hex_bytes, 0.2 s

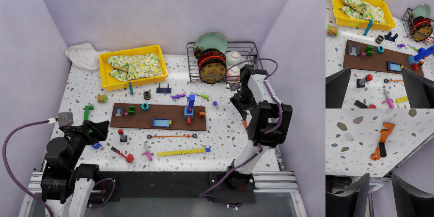R 406 861 442, 20 98 -9, 89 -14 43, 36. L -248 709 327, 19 19 96, 88 -47 -8, 85. Camera 966, 0 87 49, 100 -1 0

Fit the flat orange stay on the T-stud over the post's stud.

7CD83C8778607D980B907800800800800800800000
